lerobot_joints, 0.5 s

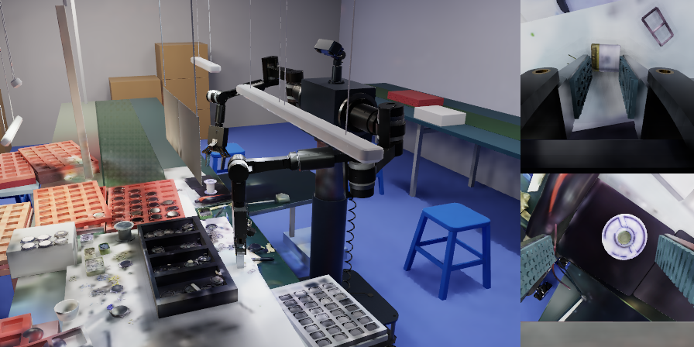R joints -5 6 -106 92 73 -17, 420 -420 142, 17 14 -98, 61 -79 0, 82. L joints 6 55 -51 92 -84 -4, 546 392 92, 0 0 -100, 22 98 0, 24. Camera 942 1677 896, -32 -88 -34, -94 34 0
{"right_j1.pos": -5.4, "right_j2.pos": 5.7, "right_j3.pos": -105.9, "right_j4.pos": 91.5, "right_j5.pos": 72.6, "right_j6.pos": -16.9, "right_grip.pos": 98, "left_j1.pos": 5.8, "left_j2.pos": 55.1, "left_j3.pos": -51.5, "left_j4.pos": 91.6, "left_j5.pos": -84.4, "left_j6.pos": -4.1, "left_grip.pos": 29}

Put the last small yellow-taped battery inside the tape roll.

{"right_j1.pos": -5.4, "right_j2.pos": 5.7, "right_j3.pos": -105.9, "right_j4.pos": 91.5, "right_j5.pos": 72.6, "right_j6.pos": -16.9, "right_grip.pos": 100, "left_j1.pos": 3.8, "left_j2.pos": 54.9, "left_j3.pos": -53.3, "left_j4.pos": 91.2, "left_j5.pos": -86.3, "left_j6.pos": -5.0, "left_grip.pos": 18}
